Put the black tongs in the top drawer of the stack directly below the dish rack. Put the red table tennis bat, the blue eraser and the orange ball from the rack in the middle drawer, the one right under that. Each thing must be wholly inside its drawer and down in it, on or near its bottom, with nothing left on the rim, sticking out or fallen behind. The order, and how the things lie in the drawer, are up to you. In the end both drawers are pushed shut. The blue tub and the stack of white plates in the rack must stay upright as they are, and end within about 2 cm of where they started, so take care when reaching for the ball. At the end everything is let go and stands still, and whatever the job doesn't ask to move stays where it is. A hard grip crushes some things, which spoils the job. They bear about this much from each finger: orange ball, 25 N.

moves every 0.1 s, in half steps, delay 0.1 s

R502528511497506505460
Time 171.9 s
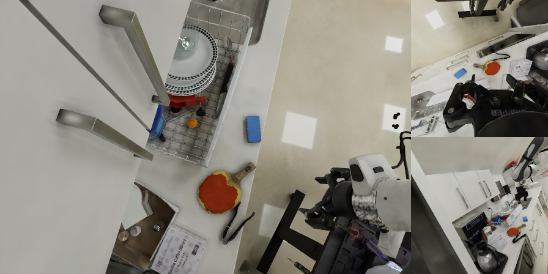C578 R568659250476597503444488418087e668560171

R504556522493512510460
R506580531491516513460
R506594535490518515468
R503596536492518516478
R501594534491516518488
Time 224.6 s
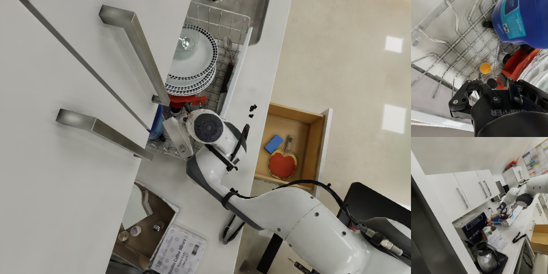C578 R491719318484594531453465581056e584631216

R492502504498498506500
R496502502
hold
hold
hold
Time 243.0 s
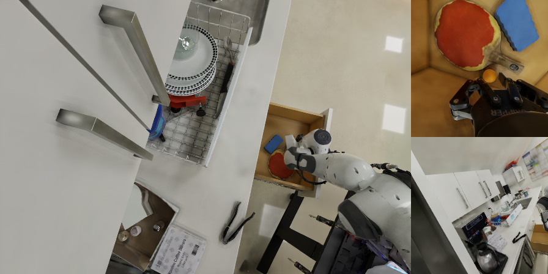C578 R629823304508600499490502599052e619661244

R497328493
R504320498500490507500
R511324502502480511500
R523338513505468518500
R532350524506462523500
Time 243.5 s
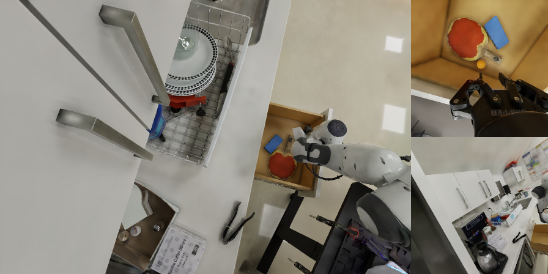C578 R629796309505600502482499598052e620637247

R543372526505460525500
R550390526505460525500
R562412519508460524490
R570432511508458524490
R581454501507460522492
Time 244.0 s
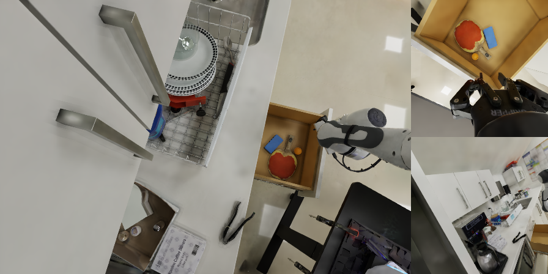C578 R635776316490599505460491591050e638617250

R589470497507462522500
R592486489506464521500
R591496486506466521500
R589506482504466522500
R587516478506464523500
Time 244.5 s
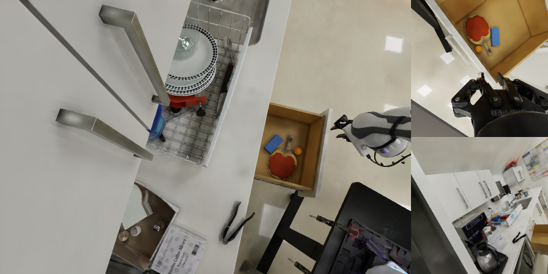C578 R654769317475596507438478575041e667613248

R575536471507460526500
R565556467508458527500
R543580464508458527500
R527594463508460527500
R506604463508464524500
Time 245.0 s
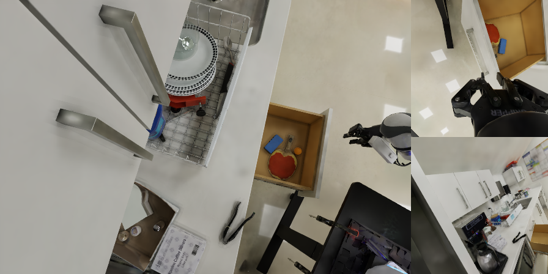C578 R667773308459591502423465554041e687617243

R493608464508468524500
R487606465507472522500
R486604464506472521500e526610498
R488604463506472521500e518612498
R488602463506472521500
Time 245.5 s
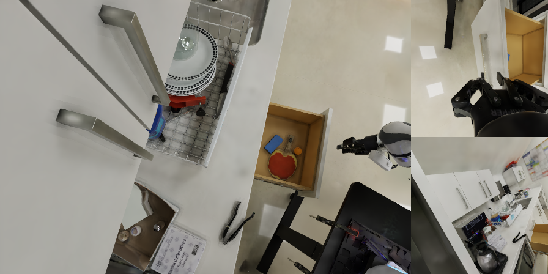C578 R665788299448585495419452532041e696632241

R478600476503478517500
R466598487501486513500
R458576501500494507500
R456556509
R460540514
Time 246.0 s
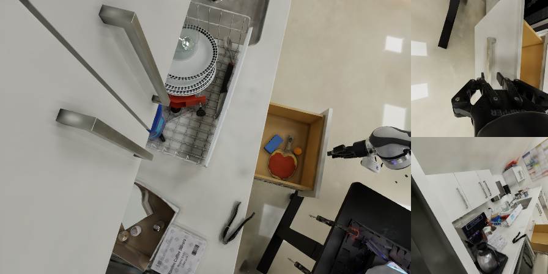C578 R658800294441580490420443520041e697645241

R463530516
R448528516498502499500
R428528514497504501500
R405528513498506503500
R385528514497506505500
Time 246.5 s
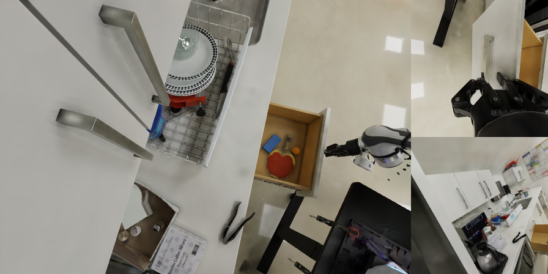C578 R651801297440579490420442517041e694648243

R374528512496508507500e440538525
R372528508496508507500e437538525
R374530505496508507500
R380530504496508507500
R387532504496508507500
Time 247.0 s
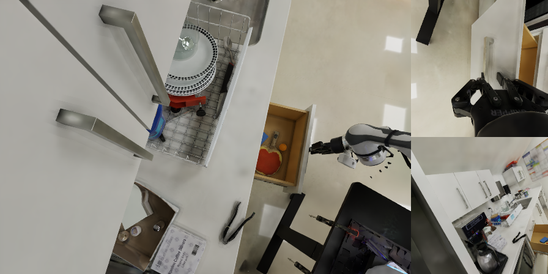C578 R631801299437577491423439515041e687651246

R391532504496508507500
R395534507496510507500
R395534507494510506500
R392534507494510506500e428546514
R390534506494510506500e423546514
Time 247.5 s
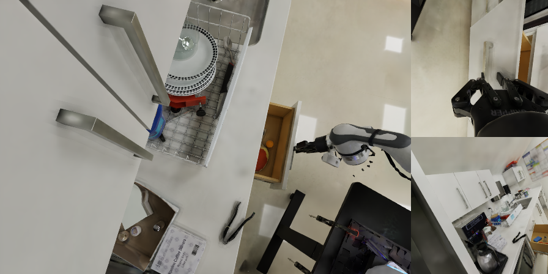C578 R613801301433574491426434514041e680655248

R387534507494510506500
R386534505496508507500
R386536505497508508500
R387536504497508508500
R389538505496508507500e416554499
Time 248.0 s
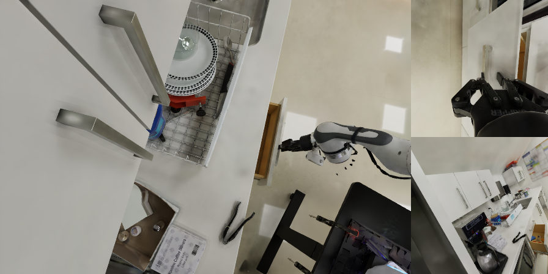C578 R594801303430571492429431514041e670658250

R390538506496510507500e410552498
R392538507497508505500
R396536508497506505500
R402536507497506505500
R411536508495508504500
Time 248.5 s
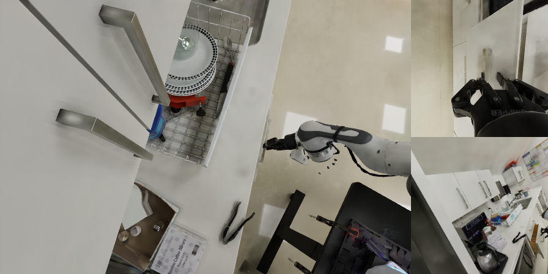C578 R576801305427568493432428513041e659663251

R423536507493508503500e415544484
R446536505493510500500e425534486
R458534506494508498500
R466534504494504498500
R480534501494504498500
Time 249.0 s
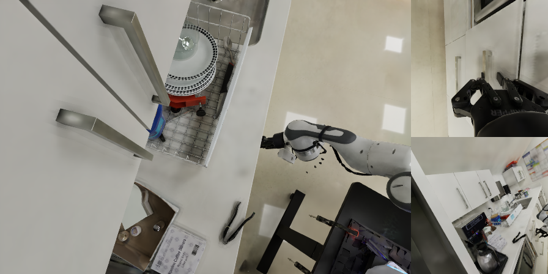C578 R563801307426567494433427514041e649666250

R484534499494506498500
R486534500492506497500
R484534499492508497500e448524484
R481532499492508497500e443524484
R484532499492506497500
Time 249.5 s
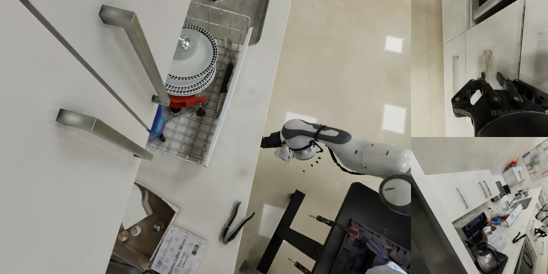C578 R560802308425566494433427514041e645668249

R481526499495504497500
R480524501495504497500
R477522502496504499500
R478520500496506499500
R477520499493506500500e460522485
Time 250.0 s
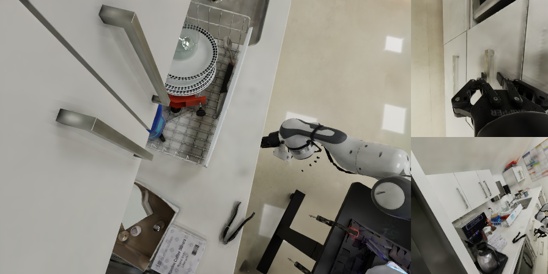C578 R559803308426567493432427514041e641668249

R477520499493506500500e461520483
R477520499496506499500
R477518499497506498500
R477516499496506499500
R477516499
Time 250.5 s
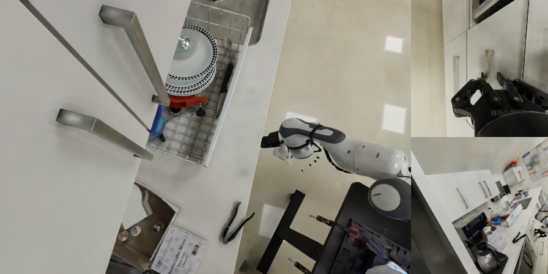C578 R559804309426567493433428515041e640668248

R477516499
R506508492506514506500
R533502486513522513500
R559494480521530519500
R587486474522532522500
R601458478518530519500e655474505
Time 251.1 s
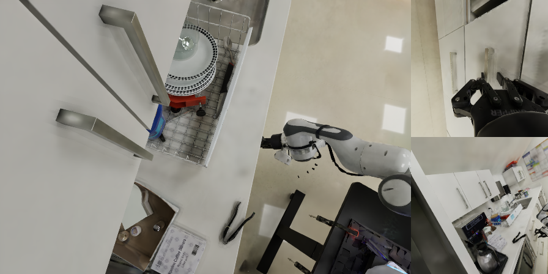C578 R560803309423564503437424513041e645668249

R600432487514526519500e648454502
R578404502508516510500
R554384509501508503500
R536372514495502497500
R532372514492500494500e511356519
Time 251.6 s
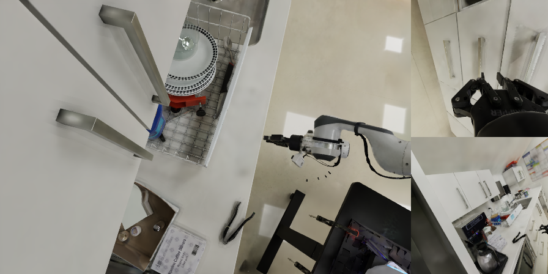C578 R576786315417551523450414510041e670659250

R529378514488500492500e497356515
R529382517486502493500
R498428513484502494500
R473472508486502496500
R454510501486502496500
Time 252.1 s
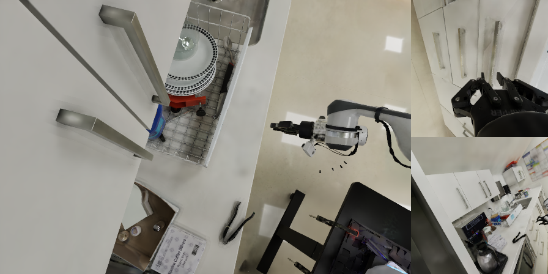C578 R578762323418552523449415508041e673639252

R449532497487504498500
R460544507488506497500
R473548516489508498500
R483552518491510496500
R492552516491510496500
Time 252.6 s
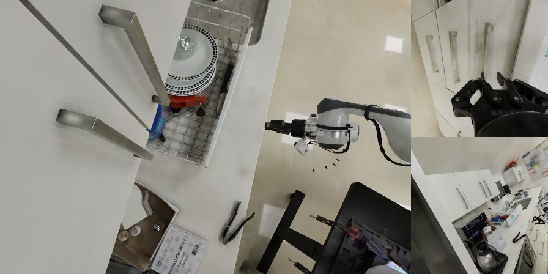C578 R567759322417552519448415508041e665637253

R496554514491512496500
R497554515491512496500
R496552514491510496500
R493552514491510496500
R491550513491510496500
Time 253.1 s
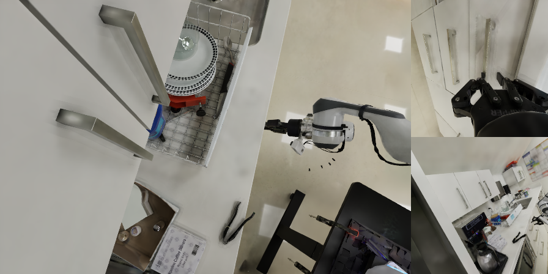C578 R565761323417552519448415508041e663640254

R492548512491510496500
R492548512491510496500
R491548511491510496500
R492548509491508496500
R492548509491508496500
R492546509491508496500
R492546509492508497500
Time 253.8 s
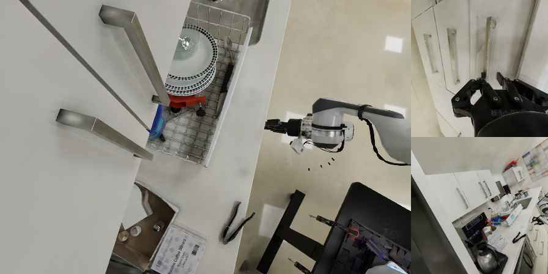C578 R565762324417553520448415508041e662641254

R493544507492508497500
R499538509492508497500
R506522513496508499500
R506506516
R506494513e494494501
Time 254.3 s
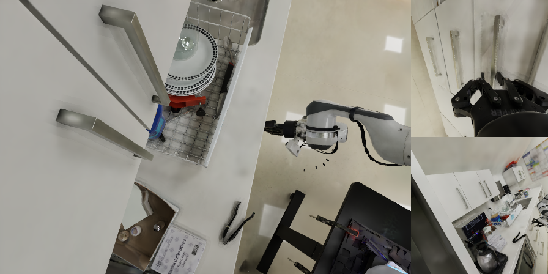C578 R563768323418555519447416513041e659644254

R505492511e494490501
R504490508
R502490504
R502488501
R503488499
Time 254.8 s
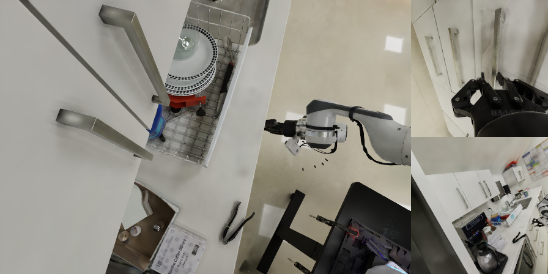C578 R564769325419555521448416515041e658645254

R501490498
R501492498
R501494496
R500498493
R500498493
